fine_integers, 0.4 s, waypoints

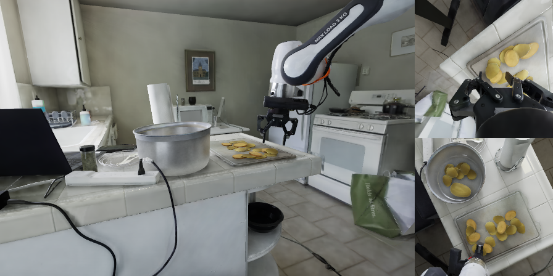R 572 -43 54, 13 -2 -99, 86 49 11, 69. Camera 219 692 243, 67 -71 -21, -73 -68 -3
57191,-4302,5375,15185,26068,778,6874

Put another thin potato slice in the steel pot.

57911,-4262,1404,15211,26084,963,6873
